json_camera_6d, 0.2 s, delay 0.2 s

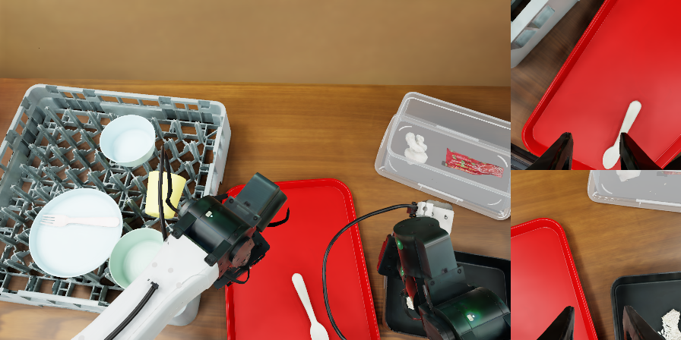R 257 121 703, 13 -25 96, 97 25 -7, 32. L -32 154 702, 4 33 94, 77 -61 18, 32. Camera 891, -2 -45 -89
{"right": {"position": [0.257, 0.121, 0.703], "rotation": [0.221, -0.936, -0.272, 0.967, 0.248, -0.067], "gripper": 0.032}, "left": {"position": [-0.032, 0.154, 0.702], "rotation": [-0.635, -0.721, 0.277, 0.772, -0.610, 0.180], "gripper": 0.032}}

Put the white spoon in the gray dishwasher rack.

{"right": {"position": [0.359, 0.136, 0.708], "rotation": [0.157, -0.956, -0.248, 0.974, 0.192, -0.120], "gripper": 0.032}, "left": {"position": [0.094, 0.198, 0.692], "rotation": [-0.349, -0.849, 0.397, 0.925, -0.380, 0.000], "gripper": 0.033}}
